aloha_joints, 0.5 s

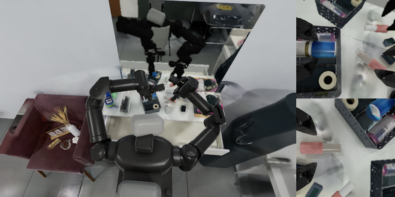R joints 101 -136 -116 -98 -9 70 79, 539 -189 59, 12 32 -94, 94 -35 0, 64. L joints 59 162 77 -94 108 70 14, 498 -5 102, 40 -14 -91, -89 -31 -34, 36. Camera -194 -28 1129, 55 3 -84, 7 -100 1
[1.023, 2.831, 1.336, -1.645, 1.893, 1.221, 0.245, 0.39, 1.758, -2.375, -2.018, -1.706, -0.152, 1.229, 1.379, 0.69]

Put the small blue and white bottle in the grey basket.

[1.049, 2.828, 1.322, -1.658, 1.890, 1.199, 0.268, 0.26, 1.758, -2.375, -2.018, -1.706, -0.152, 1.229, 1.379, 0.69]
